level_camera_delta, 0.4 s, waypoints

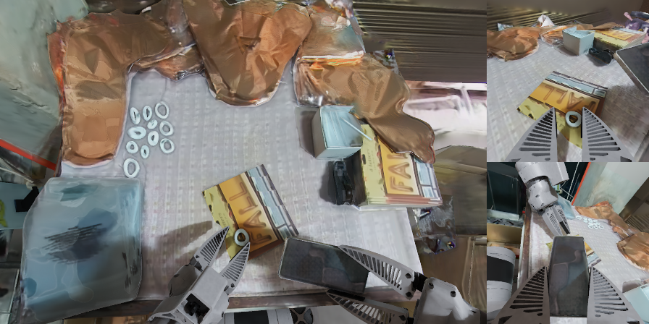R 204 474 -43, -71 58 40, 22 -36 91, 75. L 12 550 12, 43 65 63, 80 5 -60, 45. Camera 612, 5 94 33, 100 -6 0

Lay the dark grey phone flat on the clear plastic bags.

R440487514507492498459 L447460481514531509526
